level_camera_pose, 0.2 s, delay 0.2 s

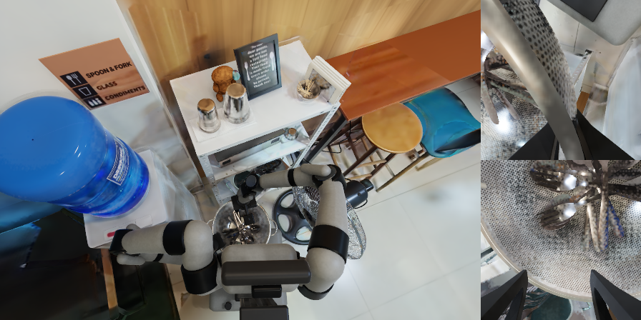R 35 1134 208, 12 98 -13, -96 8 -26, 55. L -91 1225 69, 25 91 32, -82 38 -44, 11. Camera 680, 1 93 36, 100 -1 0
R509784302512598487404508474055 L477806267525591532418538456011

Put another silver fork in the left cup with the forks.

R502787289512590458403502475057 L479806269527591531416538461000
